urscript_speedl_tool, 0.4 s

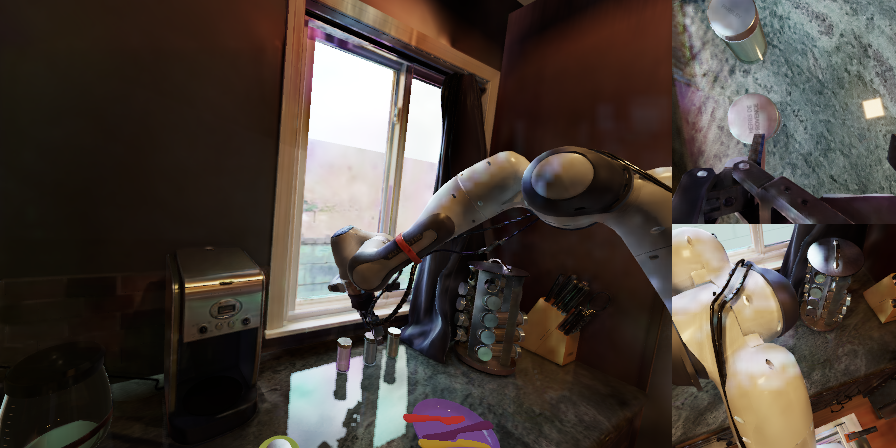R 149 403 772, 37 91 17, 27 7 -96, 88. Camera 528, 1 10 100, 100 -8 0

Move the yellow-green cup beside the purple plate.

speedl(in_tool([-0.093, 0.101, -0.049, -0.03, -0.13, 0.27]), a=5)
rq_move(0)
